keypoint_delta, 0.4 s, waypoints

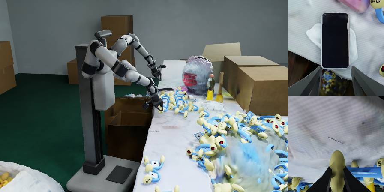R 123 736 1732, 40 90 17, -28 -5 96, 13. L 146 695 2371, 46 88 14, 30 -1 -95, 43. Camera 820, 0 34 94, 100 0 0

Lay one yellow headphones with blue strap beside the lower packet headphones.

R499486490499500504503501493 L500500500502500496499500504
